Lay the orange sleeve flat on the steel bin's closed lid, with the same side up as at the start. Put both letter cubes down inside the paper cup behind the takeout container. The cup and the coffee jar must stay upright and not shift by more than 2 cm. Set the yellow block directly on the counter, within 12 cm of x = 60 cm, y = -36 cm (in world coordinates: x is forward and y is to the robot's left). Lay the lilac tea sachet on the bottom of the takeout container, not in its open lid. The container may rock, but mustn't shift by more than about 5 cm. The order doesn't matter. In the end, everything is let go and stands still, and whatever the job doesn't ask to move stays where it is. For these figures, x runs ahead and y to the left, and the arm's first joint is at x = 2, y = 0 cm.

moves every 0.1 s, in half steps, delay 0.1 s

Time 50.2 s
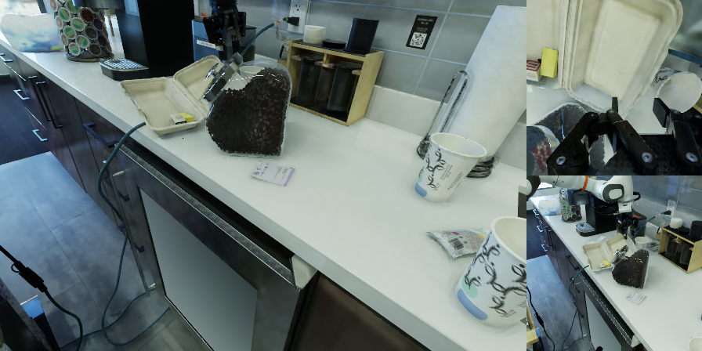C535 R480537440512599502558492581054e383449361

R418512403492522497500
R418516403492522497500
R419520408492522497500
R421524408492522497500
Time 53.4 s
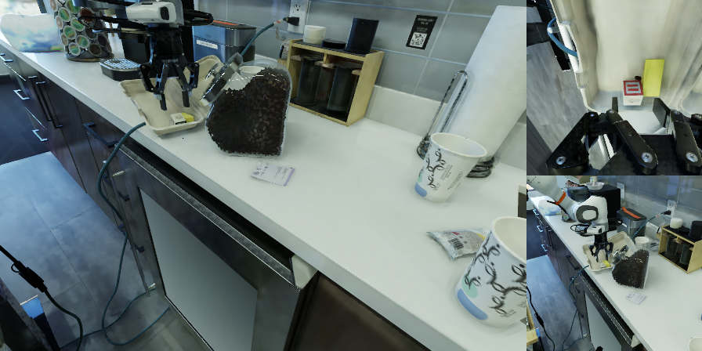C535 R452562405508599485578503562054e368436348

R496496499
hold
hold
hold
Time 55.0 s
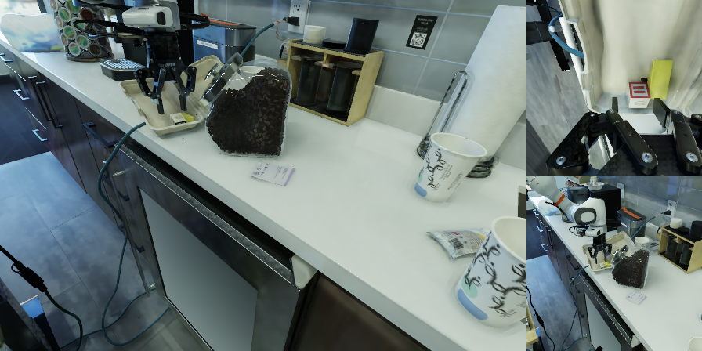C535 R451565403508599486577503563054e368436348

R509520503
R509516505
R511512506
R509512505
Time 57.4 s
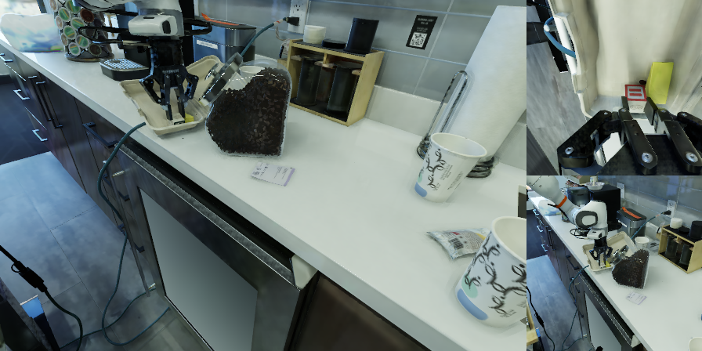C535 R452568404507599487576503564029e370437349

R498500499500500500471
R498500499500500500471
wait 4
R497472491
R496444482
R504404480503494499490
R513370481507486498490
R532364513510476495490
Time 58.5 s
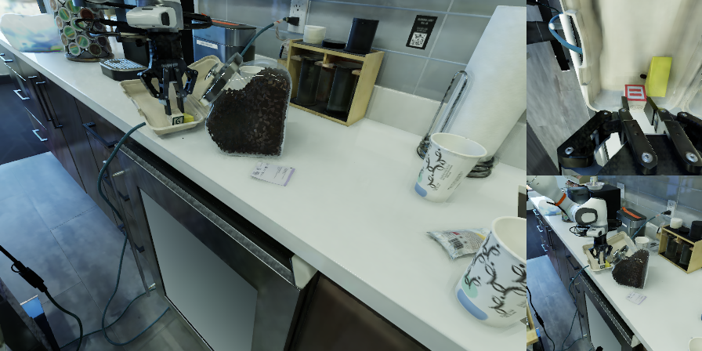C535 R453560402507599487576503565029e368435346

R545372542512472496490
R550402565510472495490
R551430576508474496490
R552450578507476498490
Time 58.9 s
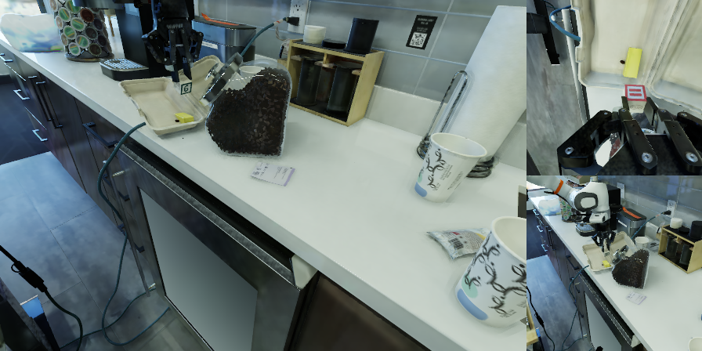C535 R459542409511599495567496574029e364433343

R545472561504480499490
R551476561504482499490
R556476565505480497490
R561470575505480497490
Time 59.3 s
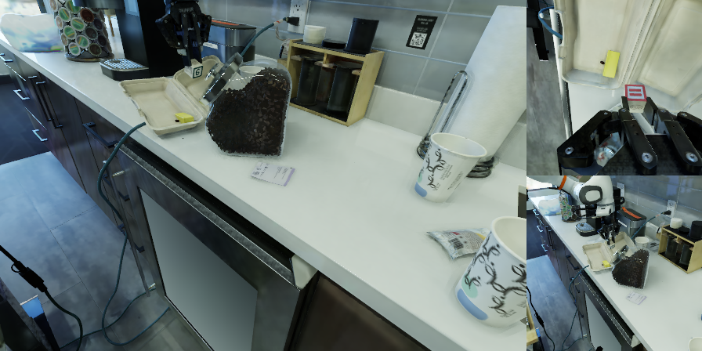C535 R464536418513599499560493580029e367435346

R551476561503484497490
R554478565503482499490
R559482568505480497490
R567480577505478497490
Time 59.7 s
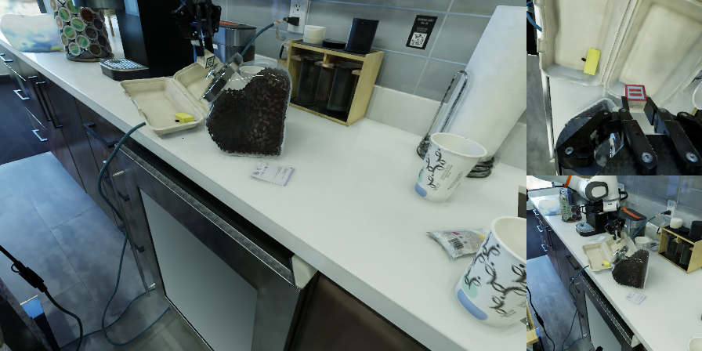C535 R470532428514599502553490585029e371438350

R556486561505484497490
R558492566504484499490
R563496571505482497490
R570496580505480497490
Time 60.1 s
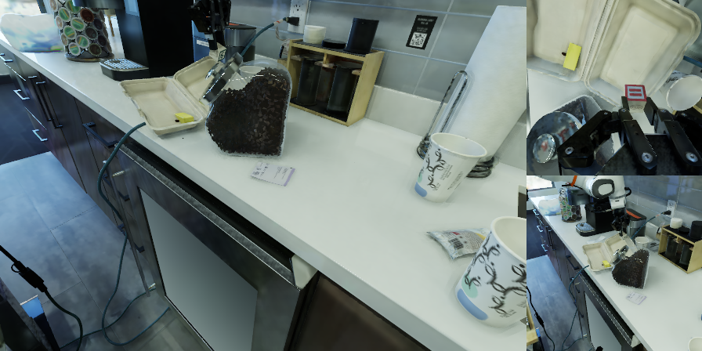C535 R476529437515599506546487588029e377442355

R560500566505482497490
R563504570505482497490
R567504571505482497490
R568504575505482497490
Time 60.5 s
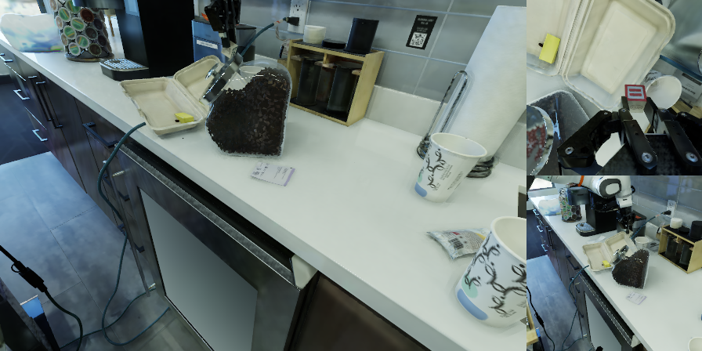C535 R483529446515598510538484591029e383449360

R563504570505482497490
R556516561503486497490
R547524549503488497490
R539526540503490497490
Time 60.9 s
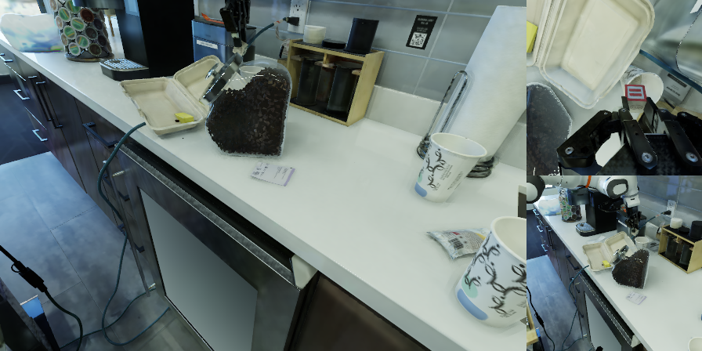C535 R489530454515598513532482593029e389457364

R534524532503492499490
R527520528501494498490
R523516525501494498490
R521514524501494498490
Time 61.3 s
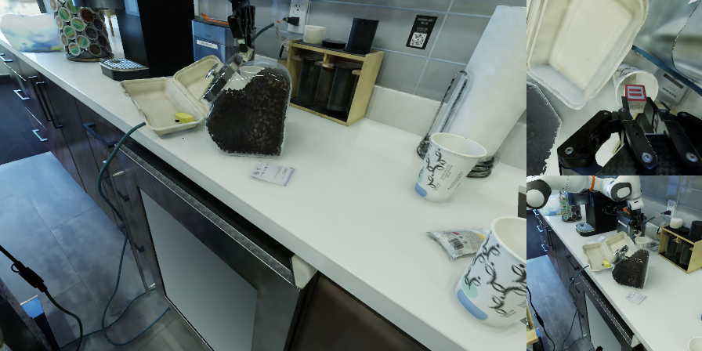C535 R493533457515598514530482593029e392462367

R520514522501494498490
R520514522501494498490
R517512518501494498490
R512510515
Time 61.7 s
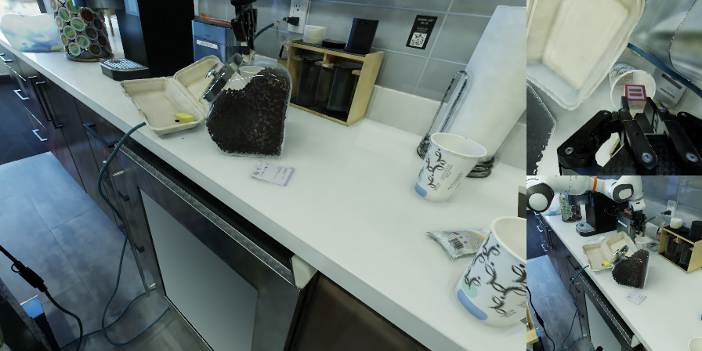C535 R494535459515598515529481594029e394465368

R509506511
R508504509
R506502508
R506502506
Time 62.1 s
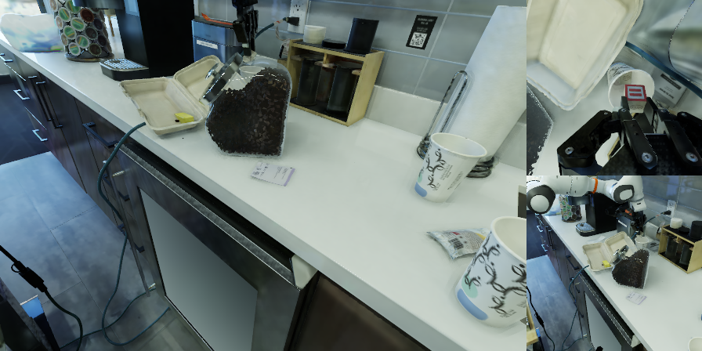C535 R495535459515598515529481594029e395467369

R504502506
R503504505
R501502503
hold
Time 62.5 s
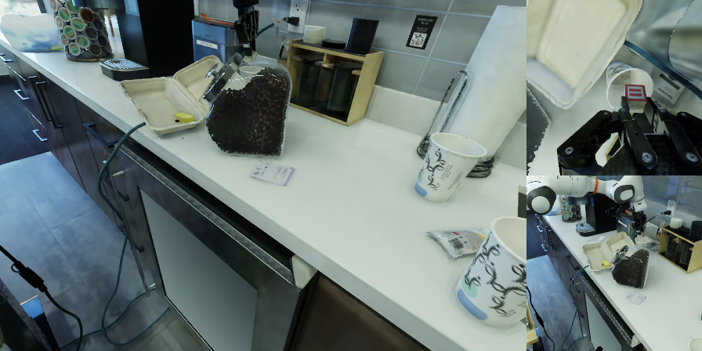C535 R495536460515598516527481594029e395468369

hold
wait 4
R503528505
R508550509
R511558510
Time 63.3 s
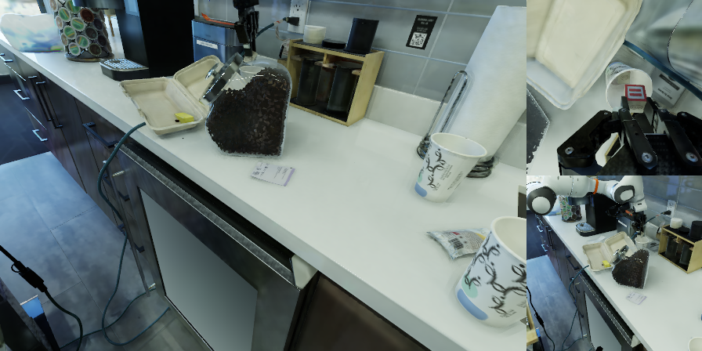C535 R495538460515598515527481594029e396469370

R515562513
R520552517
R521544518504502493490
R521534518504502493490
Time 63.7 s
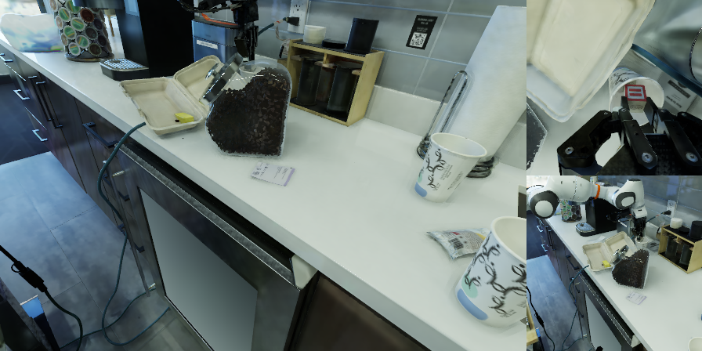C535 R495547461513598514527483595029e397473371

R520528515504502493490
R516522514502502494490
R515514511502502494490
R515514511502500494490
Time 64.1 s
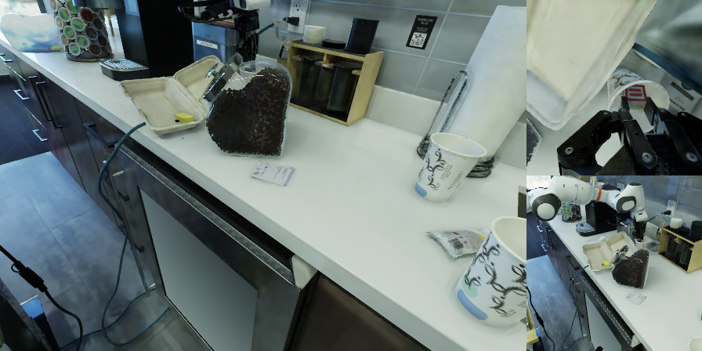C535 R496550462513598514527482595029e398475372

R517516512502502494490
R517518512502502494490
R516516509502502494490
R516512509502502494490
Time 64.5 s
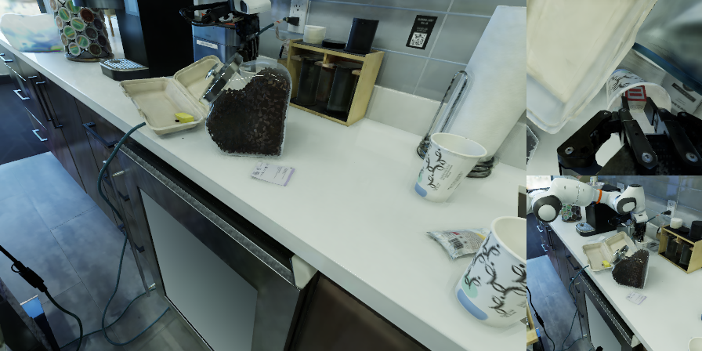C535 R497553462513598514527483595029e398477372

R514506509503502492490
R514502509503502492490
R512500508503502492490
R513500506502502494490
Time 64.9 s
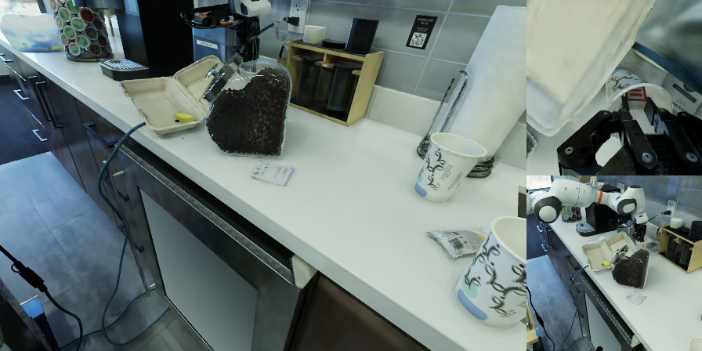C535 R497553463514598515527482594029e399478373

R509502503
R508504501499502496514
R504502499501502498505
R502502501501502498505
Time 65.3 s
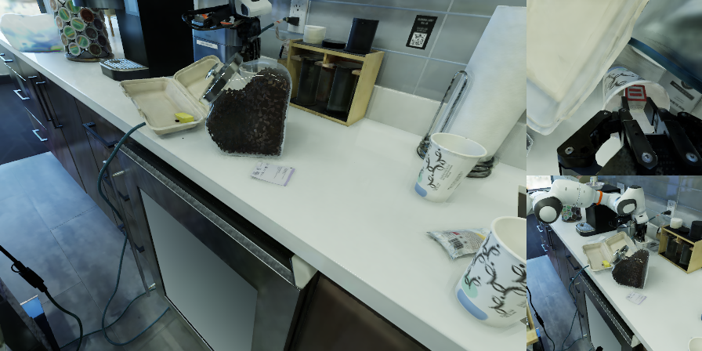C535 R499553463516598516527481594035e399478373

hold
hold
R497500497
R497500497
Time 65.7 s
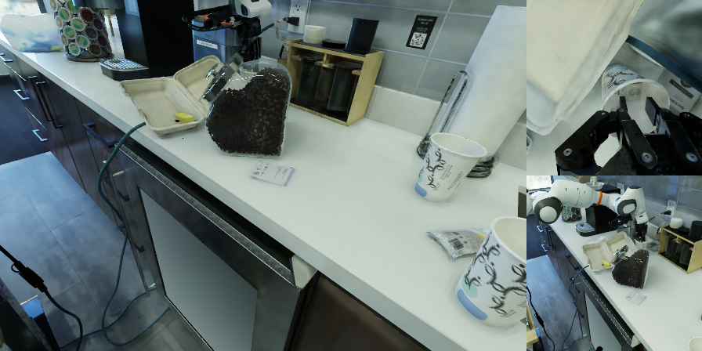C535 R499553464516597516528480594033e399478373

R497500497
R497500497
R497500497
R497498497
R497498497
R497496497
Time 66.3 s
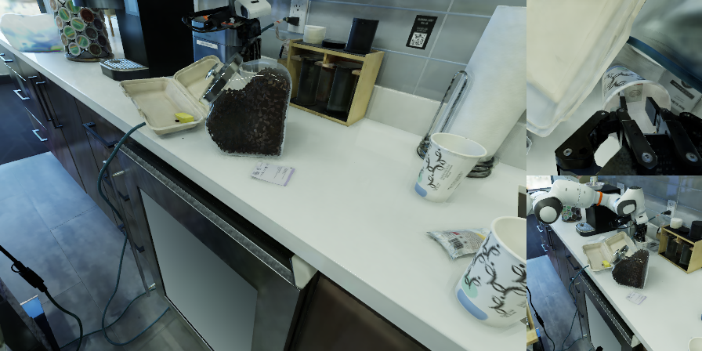C535 R499554464516597516528480594033e399478373

R497496497
R497494497
R497496497
R499496497
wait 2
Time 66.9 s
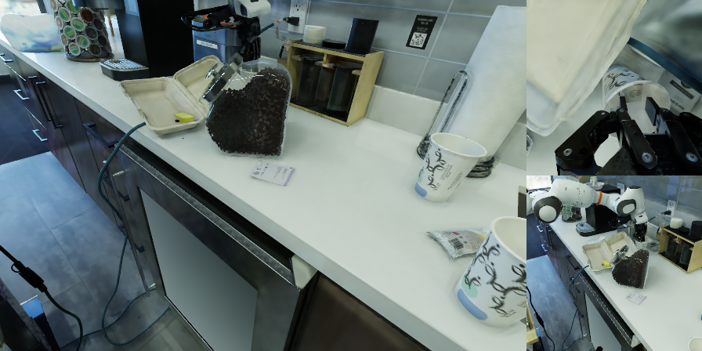C535 R498553463516597516528480594033e398477372

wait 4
R494456492
R487410483
R496386461
R503382435499498504500
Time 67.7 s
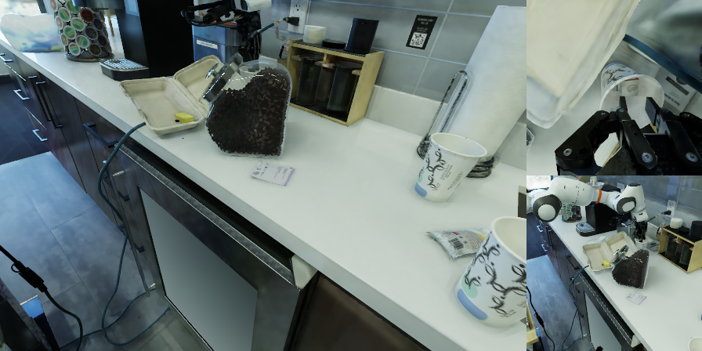C535 R499545463518597517528478594033e398474371

R519412418498498506500
R532446410500496506500
R538474411502494507500
R525492439502494507500
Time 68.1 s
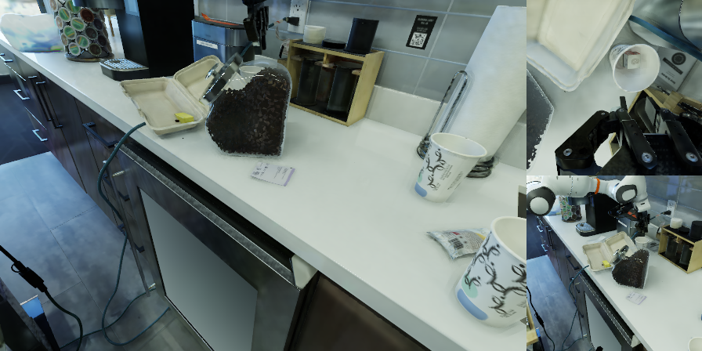C535 R505532450519597517529478593033e398467365

R523494444503494509500
R524488447504494508500
R531480439506494508500
R525480451506494508500
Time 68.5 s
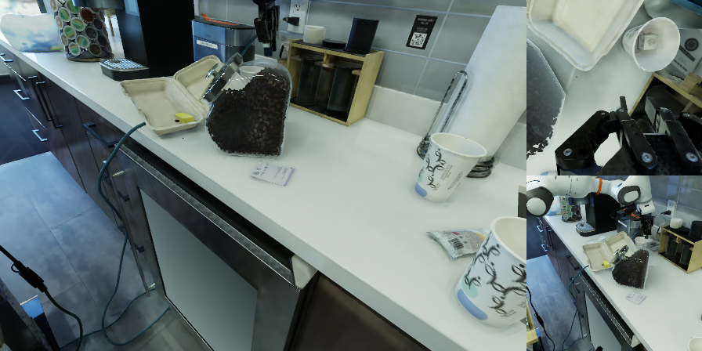C535 R511531440518597517529478593033e400466360

R528478448506494508500
R534476448506494508500
R540474442508492507500
R535478457508492507500
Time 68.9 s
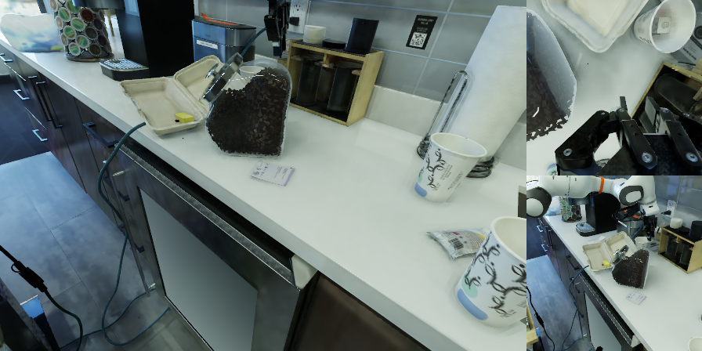C535 R517528430517597517529478593033e402465356

R540480456508494507500e528536491
R542482455508494507500
R551482448509494505500
R544490462507492504500
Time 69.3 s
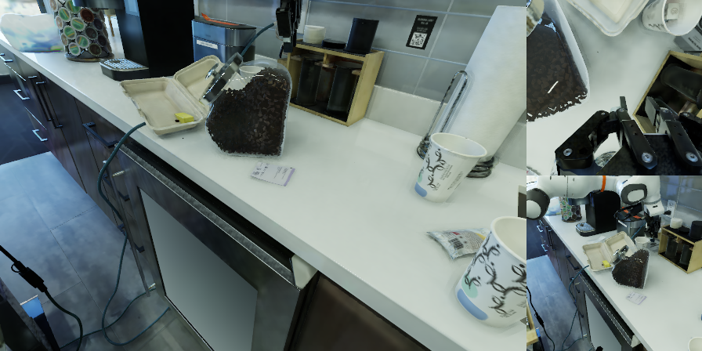C535 R522524420515597519530477593033e404466353

R546498456507492504500
R546502450508492503500
R547504446509492503500
R544512437509492503466
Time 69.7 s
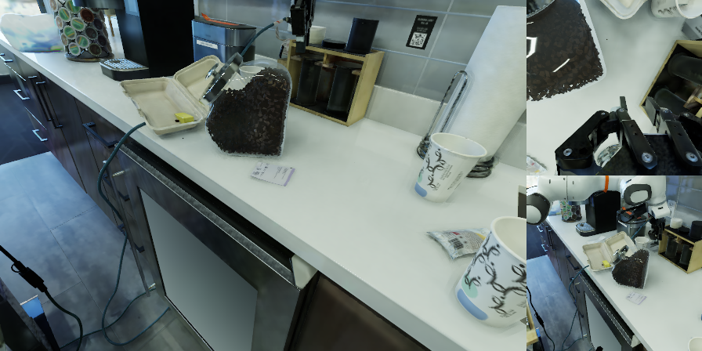C535 R528523410515597520530476592033e408469349

R538516430509492503466
R532520437509492503470
R521530437509494503479
R512540439509494503488
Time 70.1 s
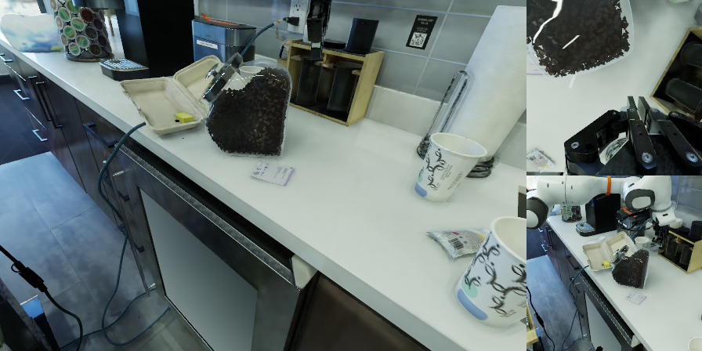C535 R533525398514597522530475592002e410471345

R508546439509494503500
R497550438509492503500
R489550437509492503500
R485550436510494501500
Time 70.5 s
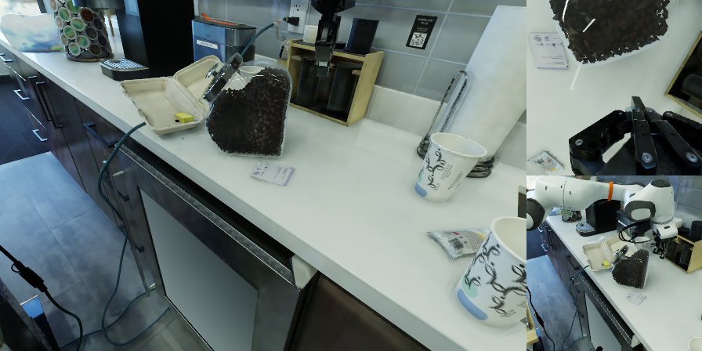C535 R535533386512596524529474592000e410469340

R484536454510494501500
R482536454510494501500
R481538449508496501500
R484546442509496499500
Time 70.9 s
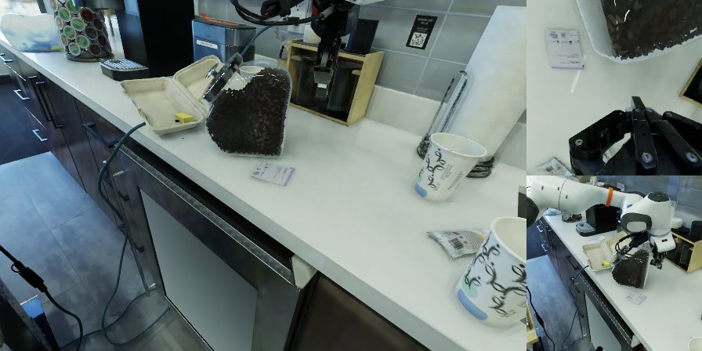C535 R534540377510596526529472592000e409466335

R486538453509496499500
R487540449509496499500
R489540446511496499500
R489546439511496499500
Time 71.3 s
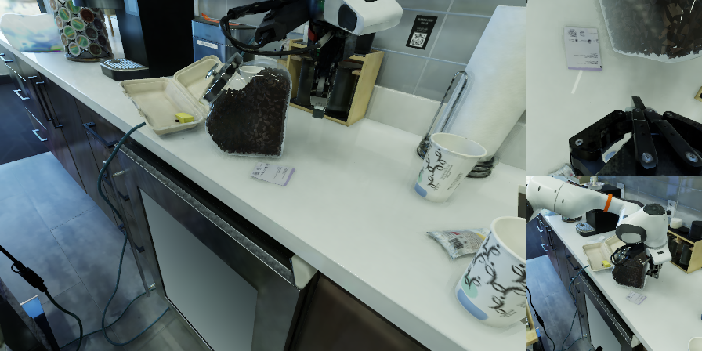C535 R532548368510596527529471591000e408464331

R491534451509496499500
R489538450509496499500
R489540450509496497500
R487542449511496497500
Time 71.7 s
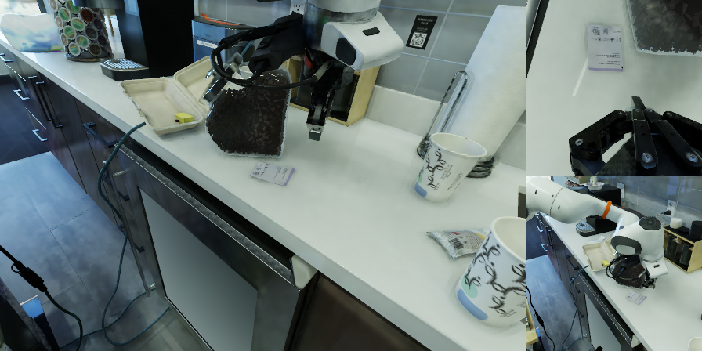C535 R530555359508595529529470591000e408463327

R472546465509498497500
R456546485508498496500e480472497
R439544511507498498500
R433536524505498497500
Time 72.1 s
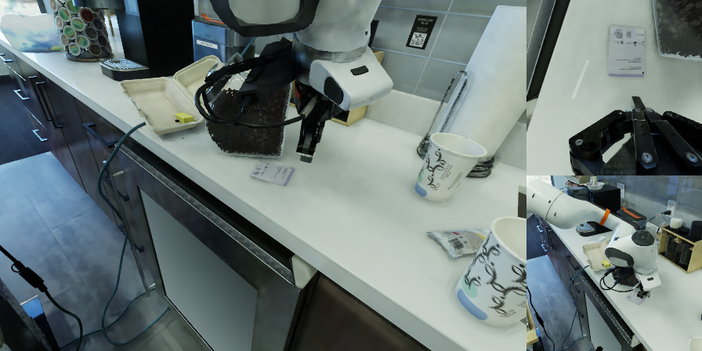C535 R525564355508595531528468590000e407461325

R447520520
R454514518
R461510515
R466510512504500495500
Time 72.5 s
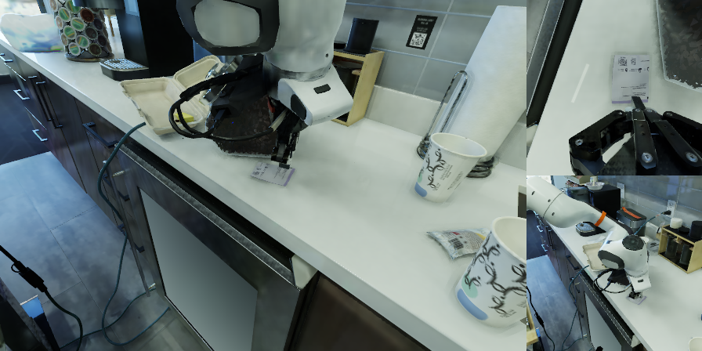C535 R516569358507595531528468591000e404457326

R473508512504500495500
R485502508504500495500
R496504505504500495500
R505504504504500495500
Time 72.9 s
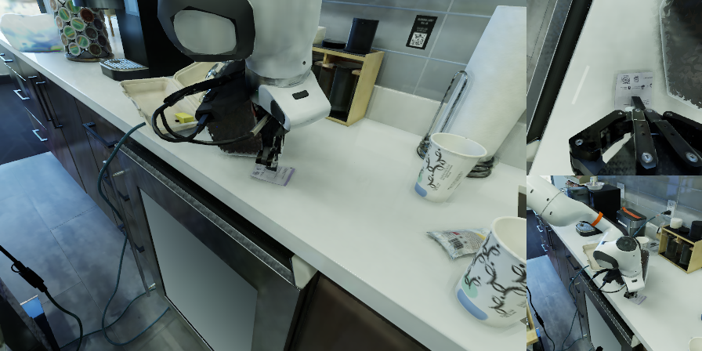C535 R511572359507595531528468591000e402455327

R509506503504500495500
R512510502504500495500
R516512503504500495500
R518514504504500495500
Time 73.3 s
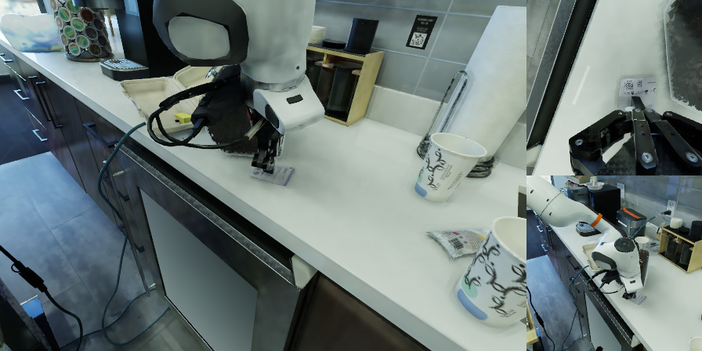C535 R510573359507595531528469591000e402454327

R520510504504500495500
R522506505506498496500
R523504506506498496500
R523504506506500496500
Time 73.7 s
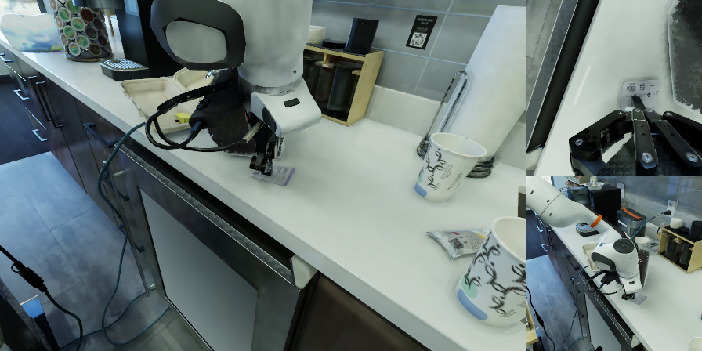C535 R509574359507595531528469591000e402454327

R523504506506500496500
R523504506506500496500
R522504503
R521504501
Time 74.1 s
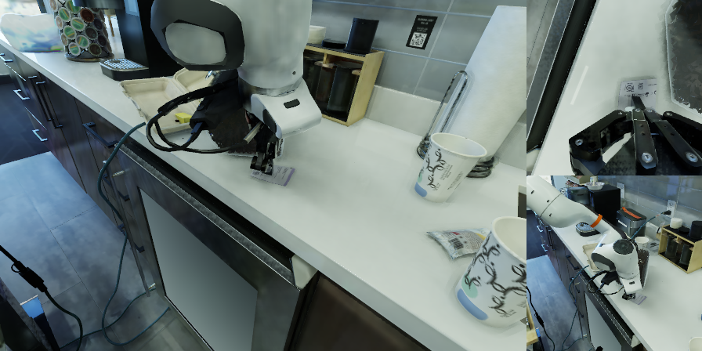C535 R510574360508594533528467590000e402455327

R517504499
R513502498
R506502500
hold
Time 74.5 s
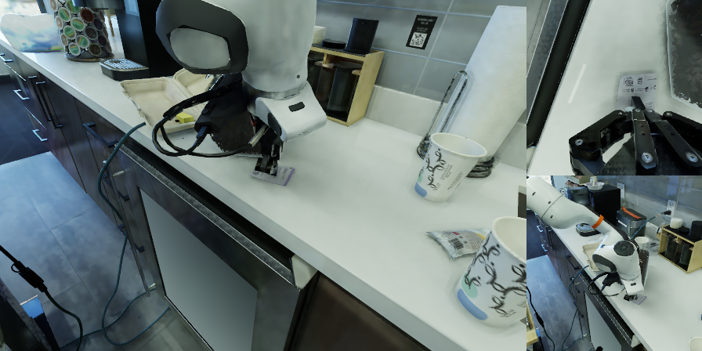C535 R513574359509594533527466590000e403456327

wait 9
R496504494
R495506490
R491506478
R489508465
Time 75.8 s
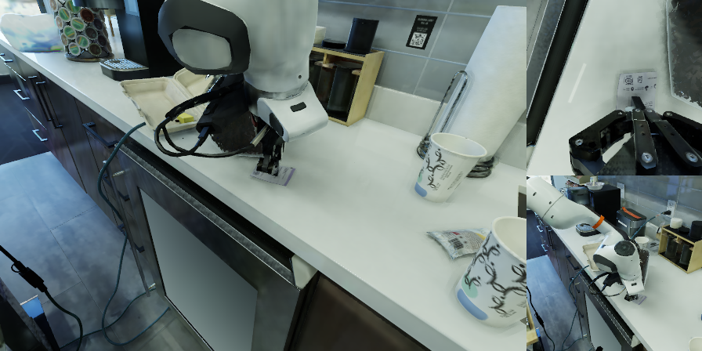C535 R513574359509594533527466590000e403456327

R484508453
R479506444
R474506439
R468506437
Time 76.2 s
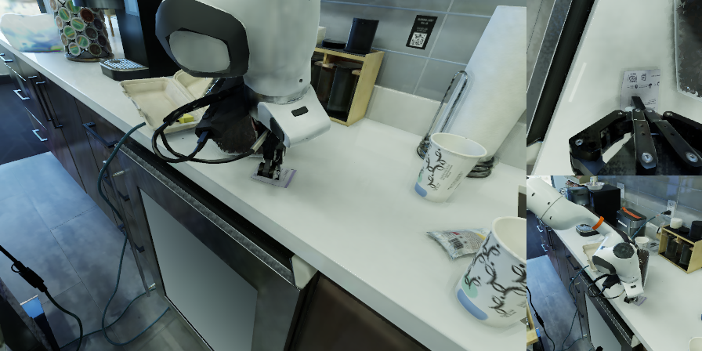C535 R514575355510594533528465590000e403456326

R463506435
R460506436
R460498444
R461490451
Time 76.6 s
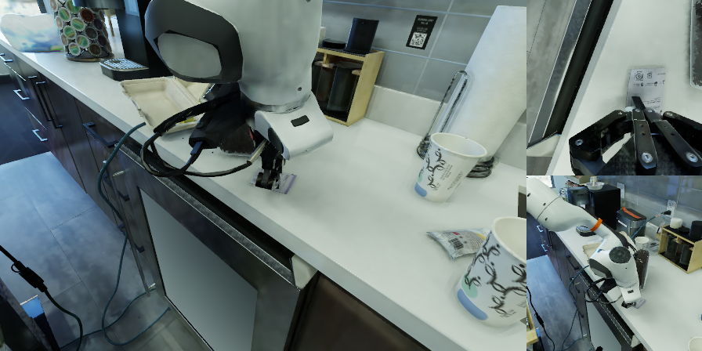C535 R512575347510594533528465590000e402455323

R465476467492498504540
R471462480487498506540
R474460489472496509540
R478460491458498513540
